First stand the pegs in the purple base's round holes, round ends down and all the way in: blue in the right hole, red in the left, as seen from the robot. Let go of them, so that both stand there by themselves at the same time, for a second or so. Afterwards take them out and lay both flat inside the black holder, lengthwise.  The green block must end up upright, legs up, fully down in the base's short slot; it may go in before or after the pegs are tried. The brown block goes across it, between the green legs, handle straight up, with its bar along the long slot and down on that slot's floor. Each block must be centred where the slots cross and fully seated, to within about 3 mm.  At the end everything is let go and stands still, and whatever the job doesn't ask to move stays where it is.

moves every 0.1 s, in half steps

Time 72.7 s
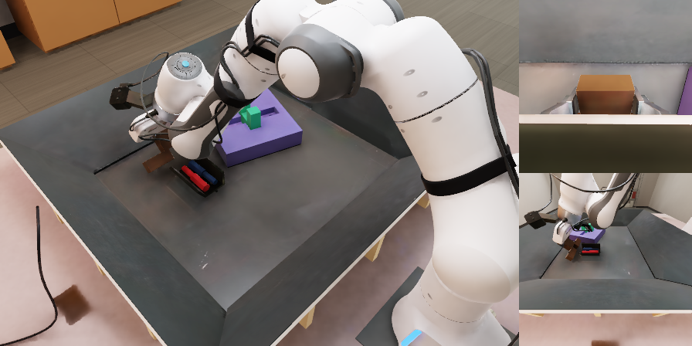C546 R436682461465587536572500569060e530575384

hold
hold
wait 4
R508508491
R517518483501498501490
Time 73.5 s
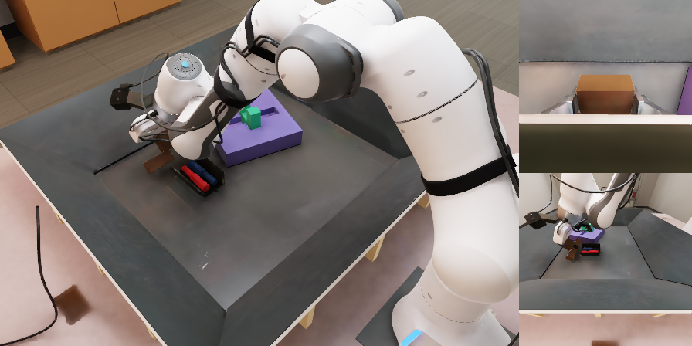C546 R436683461466587536572500569060e530574383

R524508475500498500490
R526490475499500499490
R528474474497500494490
R533478465493500493490
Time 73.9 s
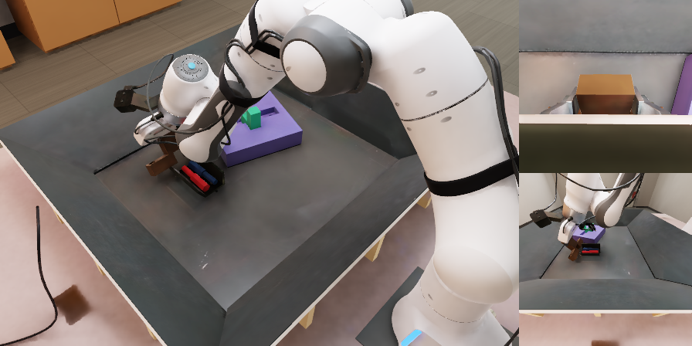C546 R440680457466587535572500570060e531569381

R536486462493500493490
R537490461493500493490
R540494458493500493490
R542498457491500492490
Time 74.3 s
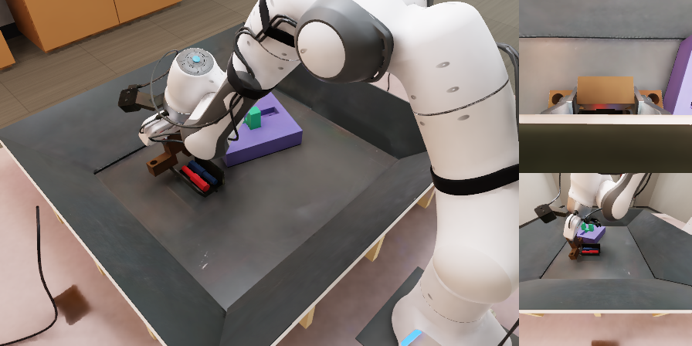C546 R446677451469589533572499570060e535563378

R528504471494500494490
R514506486
R500496500
R494484506
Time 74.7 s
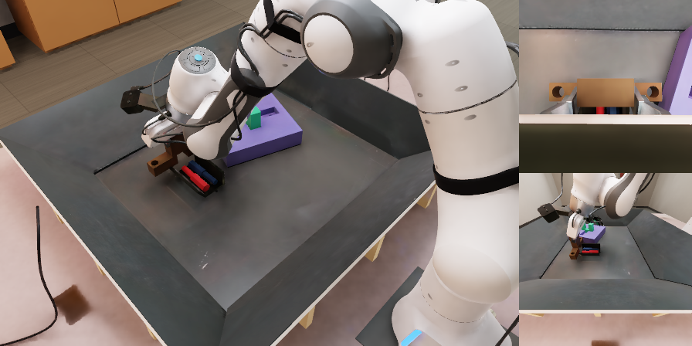C546 R448676449471590531572499570060e537560377

R496448507
R502418507
R532414519497506500490
R556428534497510500490
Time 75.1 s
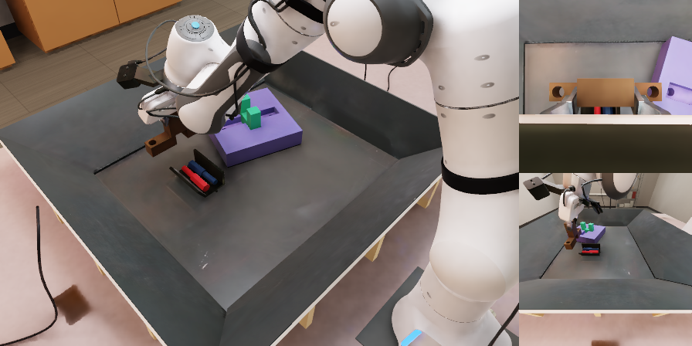C546 R451660453472591532574499567060e543554374

R563458544500510500490
R555474538500510500490
R546482530499510501490
R552484536499510501490
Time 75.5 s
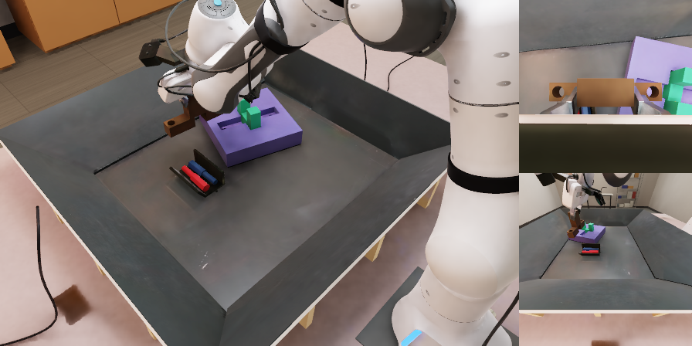C546 R462654462474590534580500561060e549550373

R559486540500510500490
R556492537500510500490
R553494537499510501490
R553496540499510501490
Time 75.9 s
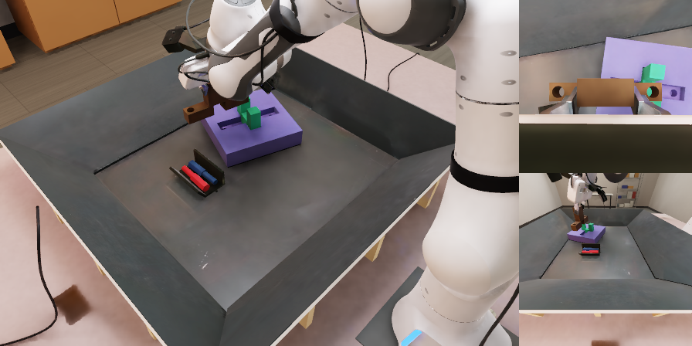C546 R474652471477590536584500554060e553548374

R557498541500510500490
R550502537500510500490
R543502530500508500490
R537504528500506500490
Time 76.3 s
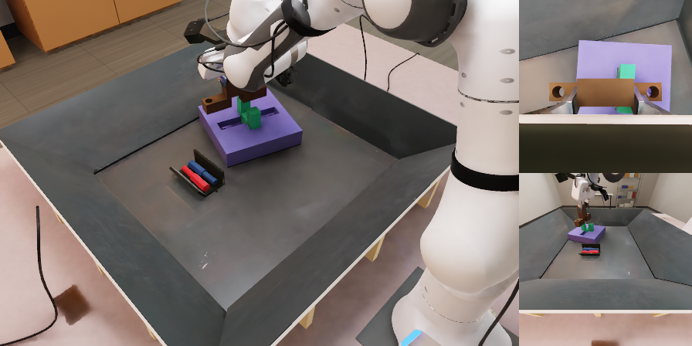C546 R485652478481591538588499547060e555548376

R530504523499506501490
R519504515
R513506512
R510508510500502500490
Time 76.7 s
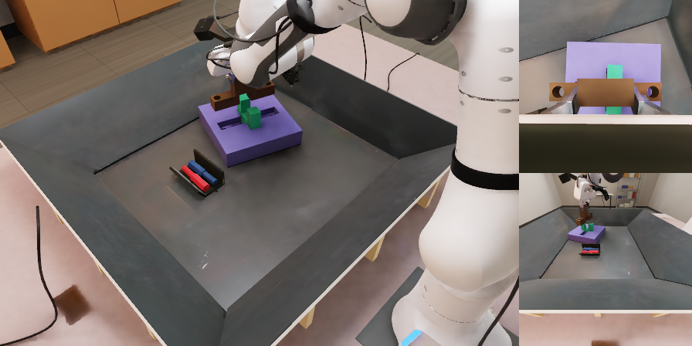C546 R490653481481591538589500545060e556549377

R509510511
R509508511
R507506510501502501490
R510506510
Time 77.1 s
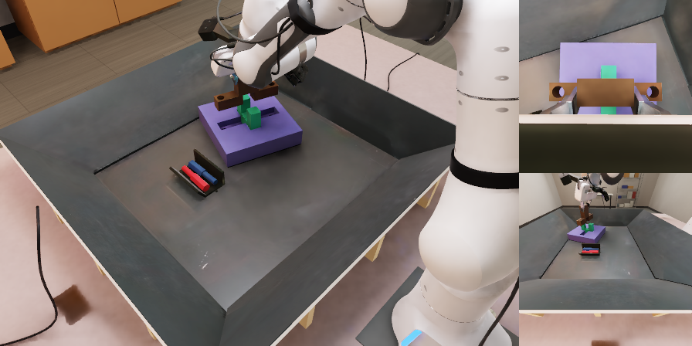C546 R492654483482591538590500543060e556549378

R510508510
R506506506
R503504503
hold
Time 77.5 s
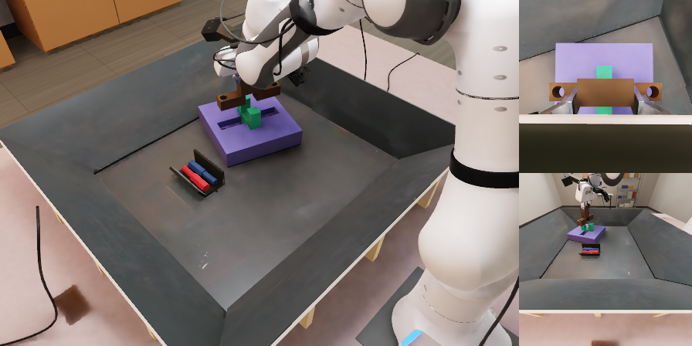C546 R493655484482591539590499543060e556550379

hold
hold
hold
R497506500499502499490
R496512502
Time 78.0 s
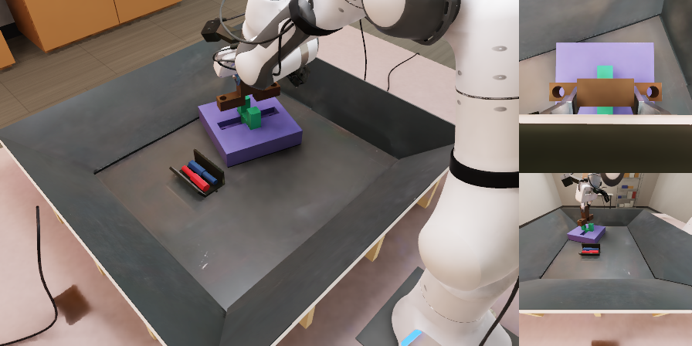C546 R493656484482591538590500543060e556550379

R497510503
R499510504
R503510503
R499514501
